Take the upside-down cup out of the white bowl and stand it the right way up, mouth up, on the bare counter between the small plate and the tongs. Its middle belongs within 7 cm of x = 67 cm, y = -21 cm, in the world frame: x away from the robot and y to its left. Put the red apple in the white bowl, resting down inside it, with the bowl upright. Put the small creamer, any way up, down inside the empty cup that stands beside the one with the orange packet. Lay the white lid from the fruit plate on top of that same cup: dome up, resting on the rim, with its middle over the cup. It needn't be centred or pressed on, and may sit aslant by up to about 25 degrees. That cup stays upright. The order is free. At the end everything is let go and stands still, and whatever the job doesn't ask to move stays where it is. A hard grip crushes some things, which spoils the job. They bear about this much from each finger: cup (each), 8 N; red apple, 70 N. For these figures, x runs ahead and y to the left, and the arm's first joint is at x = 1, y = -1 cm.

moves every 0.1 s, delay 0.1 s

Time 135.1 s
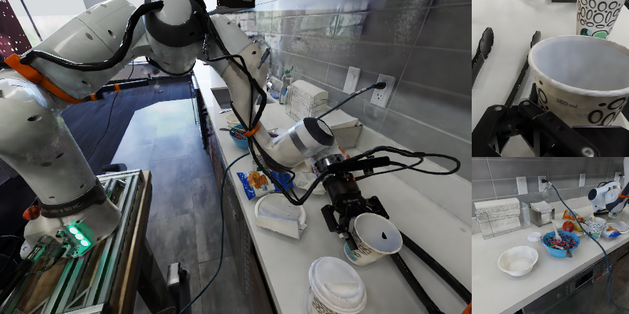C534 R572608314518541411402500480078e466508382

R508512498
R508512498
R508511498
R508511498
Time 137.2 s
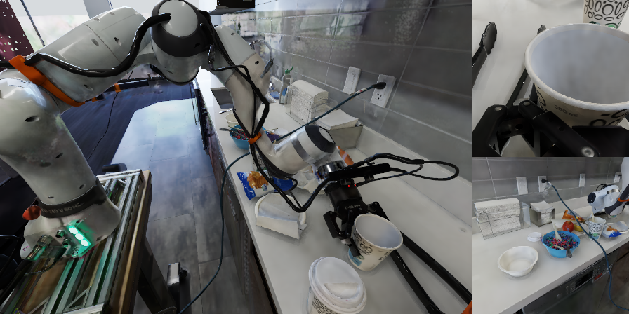C534 R574612314519540411402501479079e468513382

R498498501500500501508
R498498501
R497499500
R497499500
R498499499
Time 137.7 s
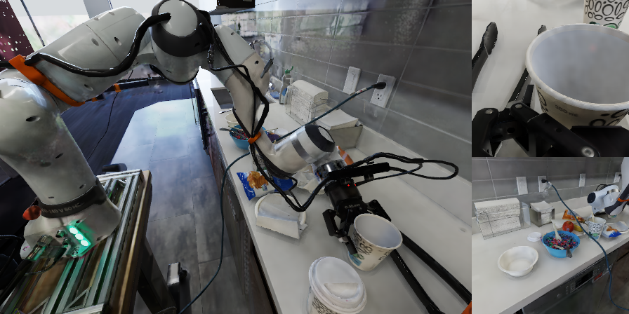C534 R574612314520540411402501479088e467513382

hold
hold
hold
R498501510508500502500
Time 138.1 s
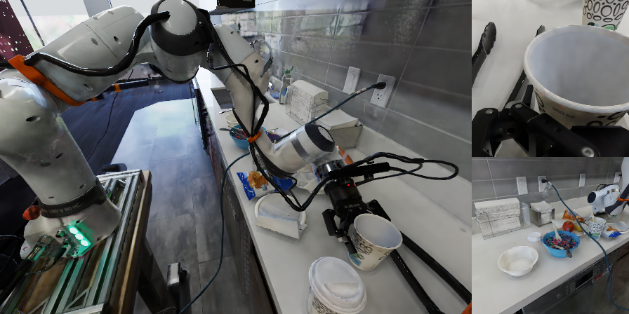C534 R574612314519540411402500479088e467512382

R497502519516500503500
R496502530523499505500
R494501537527499505500
R492492541528500506500
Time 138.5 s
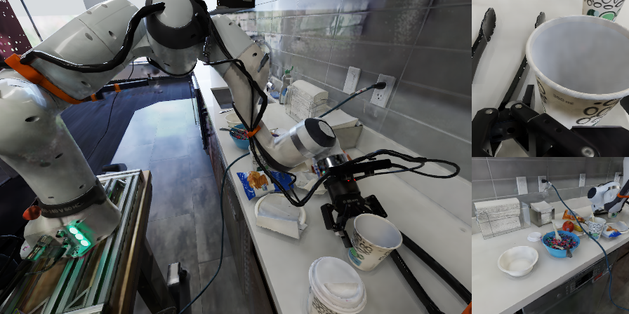C534 R573612319518551416402499479088e466507380

R490483544528500505500
R490465543526499505500
R490450541523499504500
R489445542521499503500
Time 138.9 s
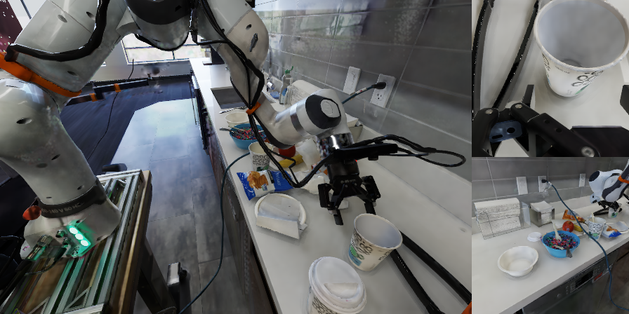C534 R572606331514571431402500479088e463493374

R485445543519500503500
R483458544516500503500
R482470544513499503500
R483481543511499502500
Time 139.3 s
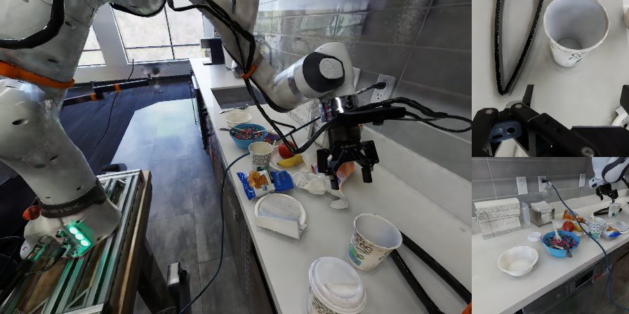C534 R570589345514583446402502478088e456480368

R484489542510500501500
R486493542509500501500
R486494542508500501500
R489495531506500501500
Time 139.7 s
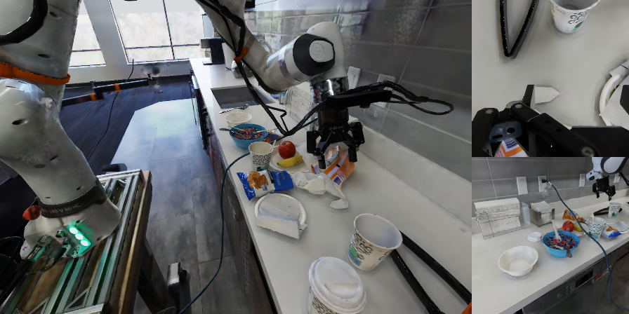C534 R566585359515589456403505476088e451474367

R489495532506501500500
R489494534506501500500
R489493540507501499500
R491495531505501499500
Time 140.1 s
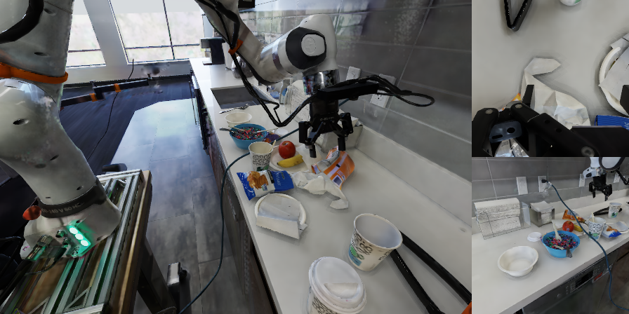C534 R563583371516592463403506475088e448472367

R491494533506502499500
R491495535506502499500
R490494540507502499500
R492495533506502499500
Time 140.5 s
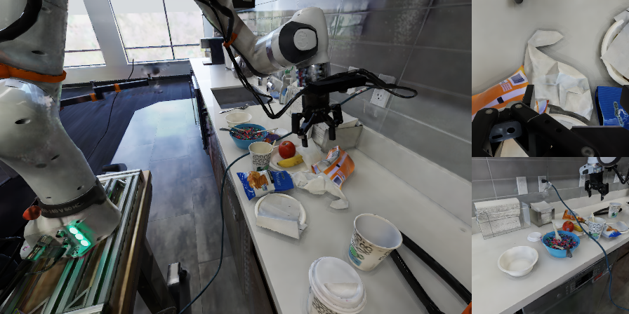C534 R560581382516594469404508473088e446471367

R492497535506503498500
R492498536506503498500
R491499541507503498500
R494500535506502498500
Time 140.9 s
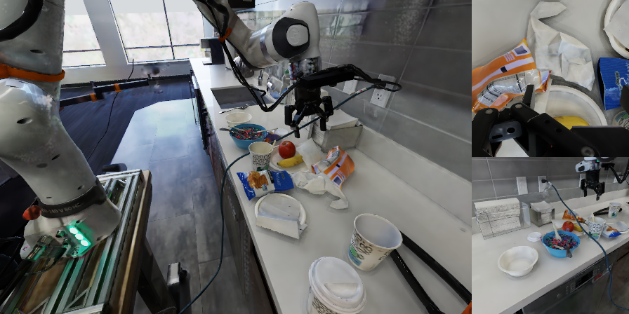C534 R557579394517595475404510473088e444470368

R495502537506502498500
R496505539506503497500
R496507543506503497500
R497512546505503497500
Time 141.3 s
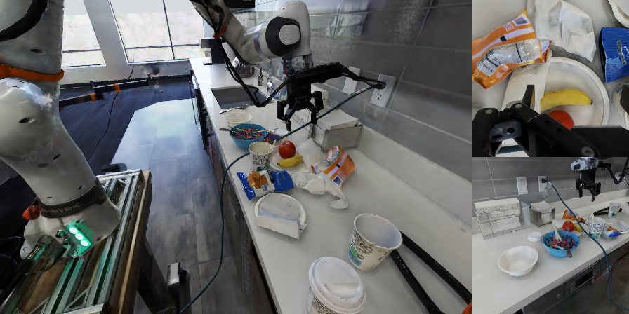C534 R553579406517597481404512473088e443469370

R497517547504503498500
R500520543504503498500
R504526542503503498500
R506531541502503498500
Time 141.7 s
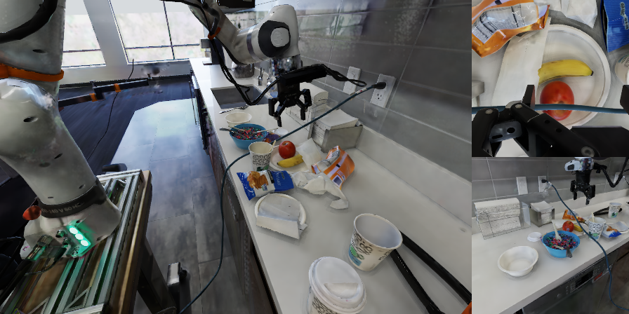C534 R548581418517597485405513473088e442470373

R508532540501503498500
R510527532501503497500
R511524529501503497500
R512521525501503497500
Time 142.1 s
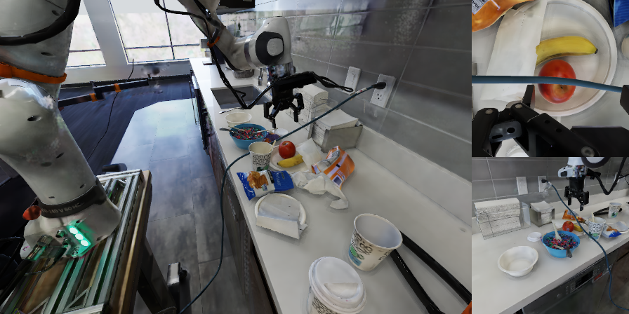C534 R546588428517597486405513473088e444474377

R512520523500503498500
R511518521500503498500
R511518519500504498500
R511516516500504498500
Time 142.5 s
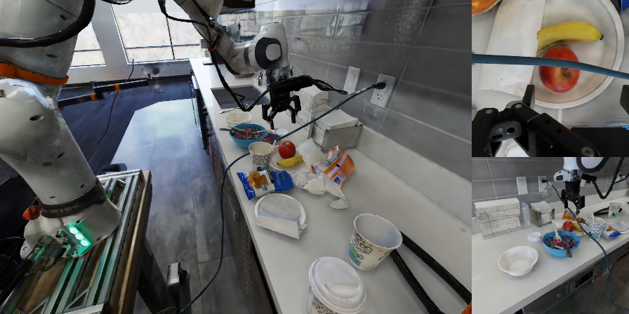C534 R545592434518597486405513473088e446477380

R511515514500504498500
R511514513500503498500
R510513513500503498500
R510513513500503498500
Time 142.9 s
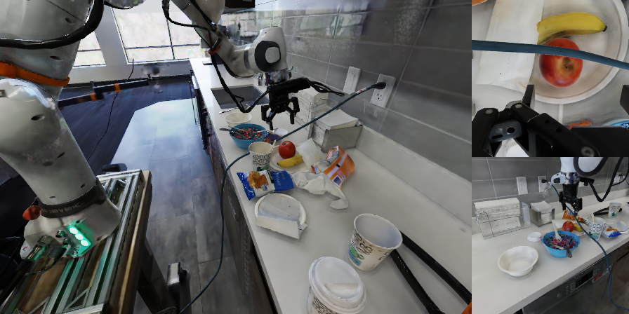C534 R545594437518597486405514473088e446479382

R510512511500503498500
R510511508500503498500
R511509506500503498500
R511508505500503498500
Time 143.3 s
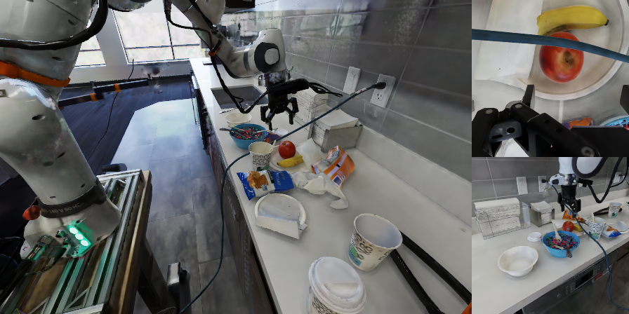C534 R545595439518597486405514473088e447480383

R511508504500503498500
R511508504500503498500
R510508503500503498500
R508506502
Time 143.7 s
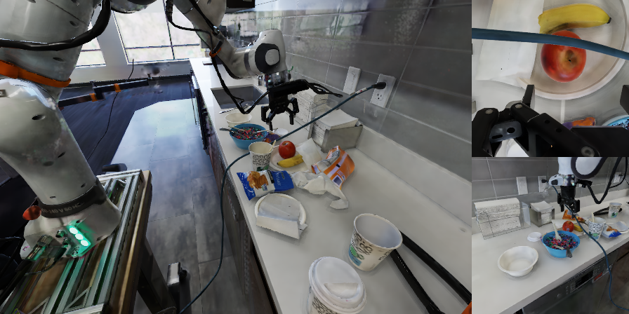C534 R546596439518597486404514475088e447481384

R507503500
R505500499
R503498499
R501498499
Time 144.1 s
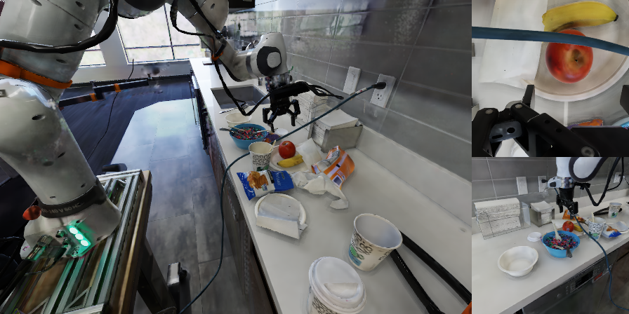C534 R548598440519597486404515477088e449483385

R499498499
R498499499
R497499499
R497499499
R497499499
R497499499
R497499499
R497499499
R500512492
R503525485
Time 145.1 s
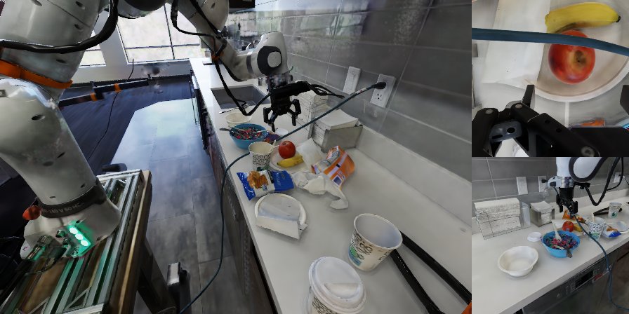C534 R548598440520597486404516476088e449484385

R505530483
R508535484
R509535490
R509532494
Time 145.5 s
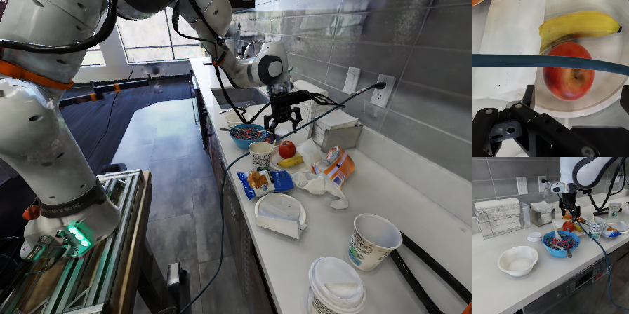C534 R549605435519597486404516477088e451485384

R508528497
R507519499
R508515500
R508513501
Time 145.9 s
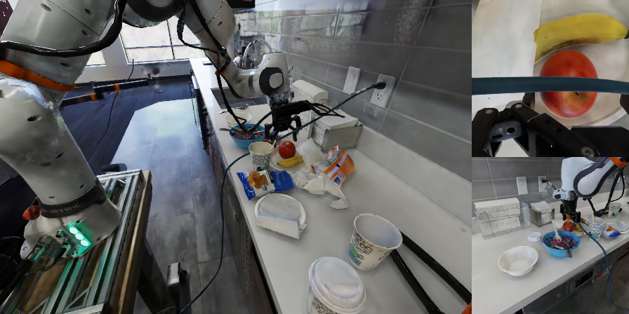C534 R549612433519597486404515477088e453488385

R509513501
R509514501
R510514501
R510514501
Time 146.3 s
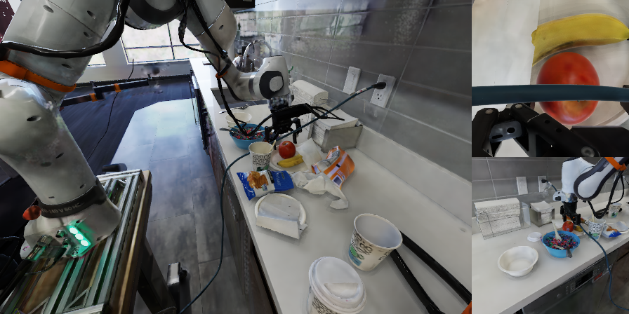C534 R549615433519597486404515477088e454489385

R510514502
R510511502
R509508503
R509506503
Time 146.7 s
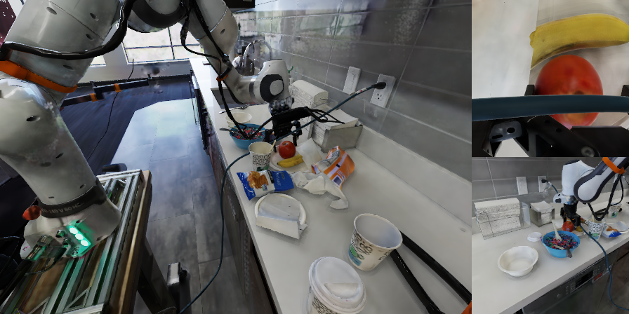C534 R550617432519597486404515477088e454491385

R509504503
R509504503
R507504502
R505504501
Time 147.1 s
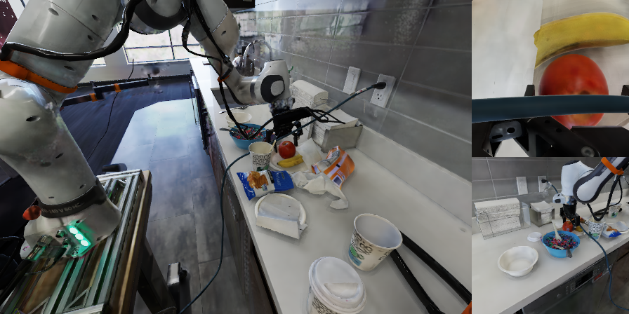C534 R551618433520597486404516477088e455492386

R502503501
hold
hold
R498498499
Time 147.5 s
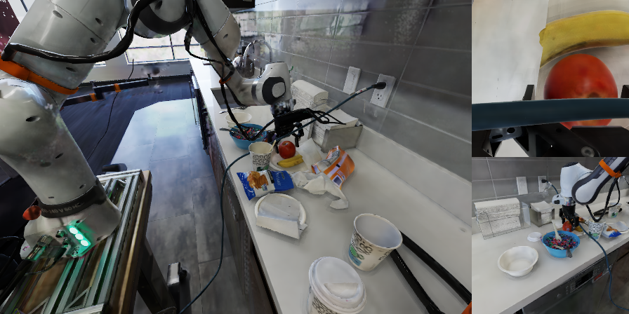C534 R553619433520597486404516477088e456494386

R498498499
R498498498
R497498498
R497498498
R497498498
R498498498
R498498499
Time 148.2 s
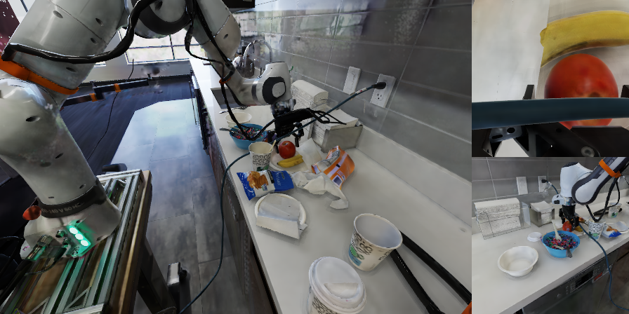C534 R553619433520597486404516476088e456494386

R498498499
R498498500500500501460
R499498500500500501460
R499498500500500500460
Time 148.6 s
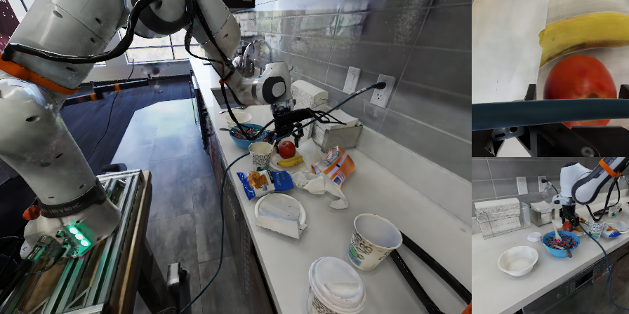C534 R552619433519597485404515476080e456494386

R499499500500500500460
R500500500500500500460
R500500500500500500460
R500500500500500500460
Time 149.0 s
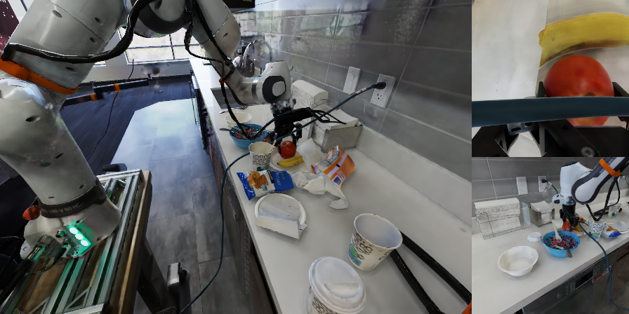C534 R552618433519597485404515476066e456493386

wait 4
R498476503
R497452505
R495430508
R494417509
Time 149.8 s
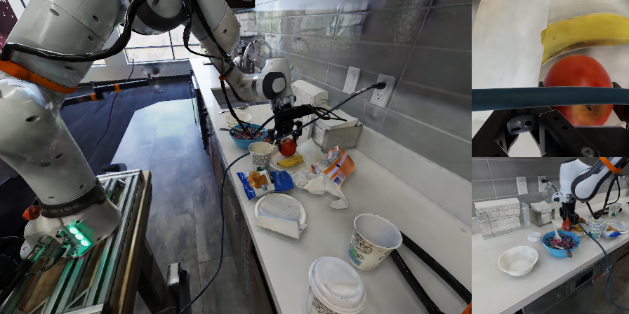C534 R552613434519597485404515476066e454491385

R487423517502501500490
R481435524503502501490
R474460533504504501490
R470480538504505502490
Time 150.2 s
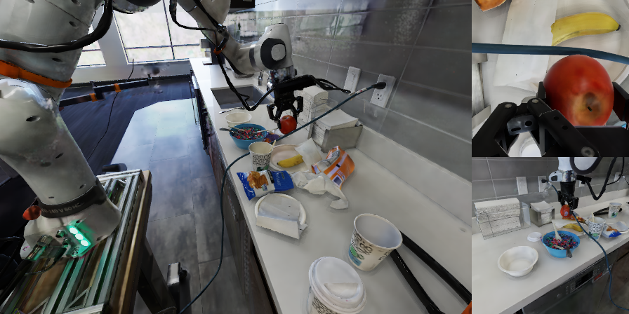C534 R550590439519597487404515477066e449481382

R470493541504507501490
R479500530503506501490
R482500530504507501490
R482499532504508501490
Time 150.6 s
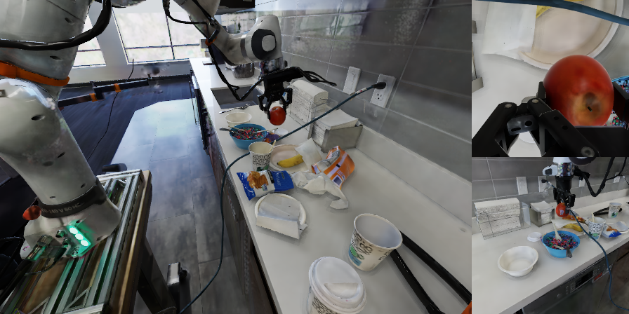C534 R541586450516598490403514479066e445479383

R480498538505508501490
R483498535504507500490
R482500538505507500490
R482502539505508501490
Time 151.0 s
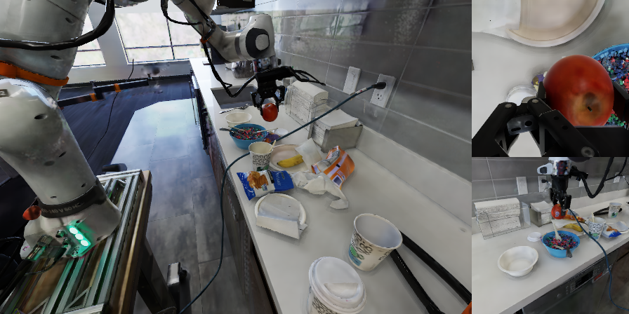C534 R534586459515599494402514484066e443479385

R480503543505509501490
R486503537504508501490
R485506539504508501490
R484508541505508501490
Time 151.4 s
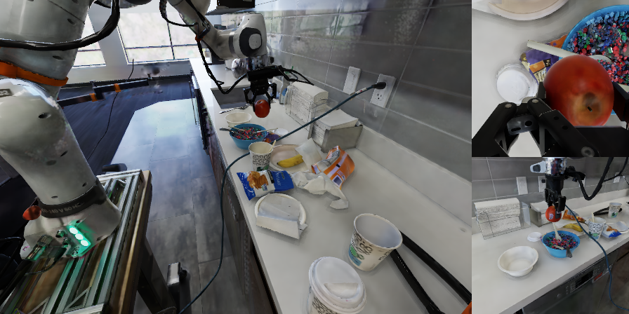C534 R527585469513599498401513489066e442480387

R482509544506509501490
R487508537505508500490
R487509540505508500490
R487511543506508500490
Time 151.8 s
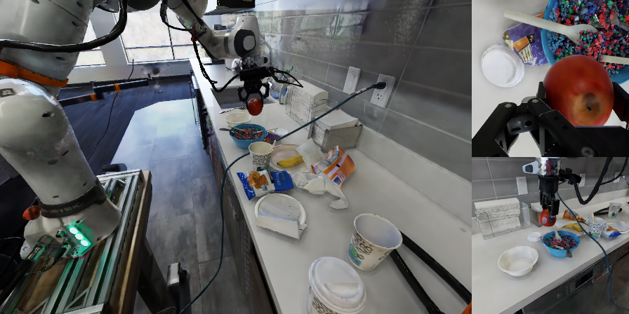C534 R520586478511599501401511495066e441482391

R485512548507509500490
R490512540506507500490
R489513542506507499490
R489514544507508499490
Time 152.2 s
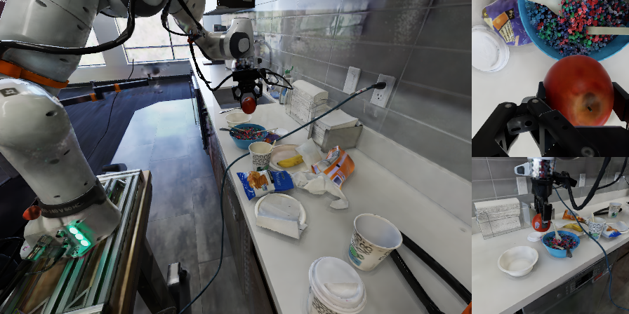C534 R513588488509600504400509500066e440484394

R487515548508509500490
R490514543507508500490
R492514540506507499490
R495513536506507499490
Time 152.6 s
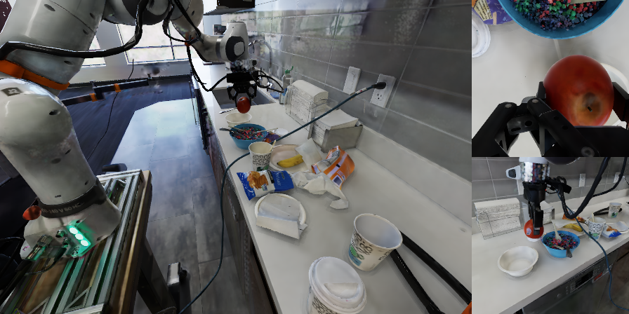C534 R508591497508599508400507505066e439488397

R496511534506507499490
R496510531506506499490
R498509528505505499490
R499508525505505499490
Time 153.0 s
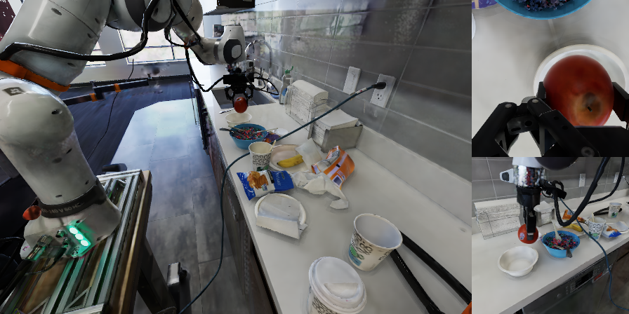C534 R504593503507599510401506508066e439491400

R500508523504505498490
R501508522504505498490
R500508521504505498490
R500508521504504498490
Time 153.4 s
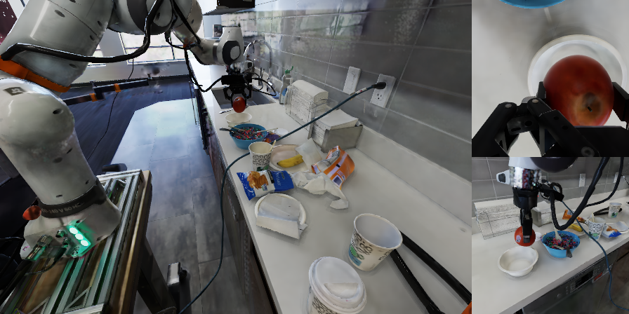C534 R503593506507599511401506510066e439492401

R502507519504504498490
R503506517504504499490
R504506515504504499490
R505505513503503498490
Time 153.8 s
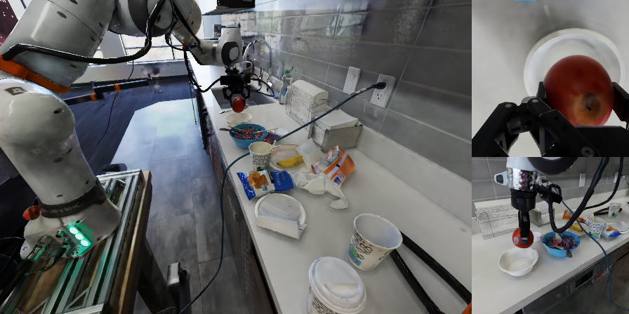C534 R502594508507599512401506511066e438493402

R505505513503503498490
R505505512503503498490
R504505510502503498490
R503505507
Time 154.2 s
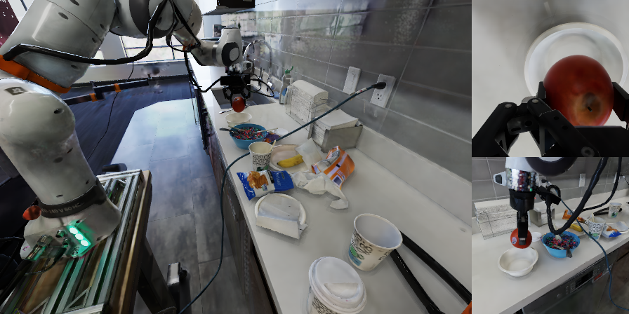C534 R502594510508599514401506513066e439494403

R503503504
R503500501
R502498499
R501498498
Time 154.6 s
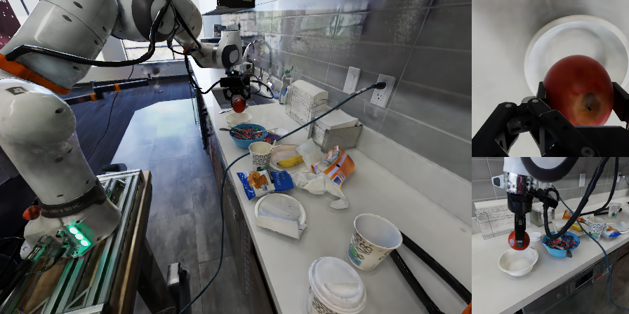C534 R503596512509599515401507515066e438496404

R500498498
R499499498
R498499498
R498499498
R498499498
R499499498
R499499498
R497513502
R494528506
R494535509
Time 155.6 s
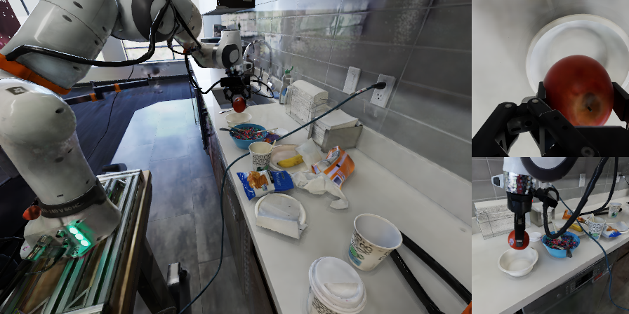C534 R503596512509599514401507515066e438497404

R496541509
R500540509
R504535508
R506529508
